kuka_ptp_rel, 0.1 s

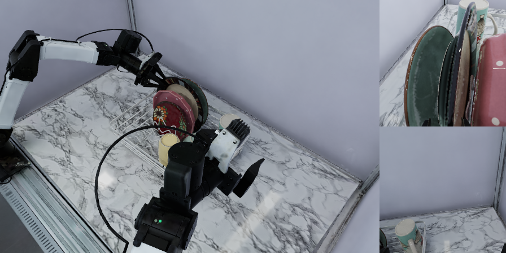R joints 21 52 57 -13 21 12, 324 -338 381, 99 1 -13, -1 -99 -16, 93. L joints -16 128 103 -10 48 28, 527 123 178, 33 -86 -38, -94 -35 -2, 27. Camera -30 -529 865, 50 46 -73, 68 -73 0

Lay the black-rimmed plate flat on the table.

L: GRIP(22.8)
